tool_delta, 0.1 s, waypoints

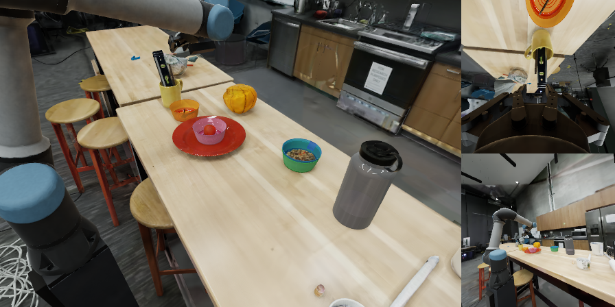R -193 270 1003, -54 59 60, -77 -5 -64, 44. Camera 522, 0 61 79, 100 0 0

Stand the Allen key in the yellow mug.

R489495485500499501540
